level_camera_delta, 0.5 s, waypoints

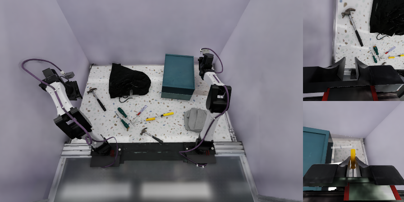R 406 805 775, 25 41 88, 95 -29 -14, 17. L -468 761 455, 1 91 42, 97 -11 20, 30. Camera 964, 0 87 49, 100 0 0

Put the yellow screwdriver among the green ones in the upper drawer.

R506544501497498499483 L500500500
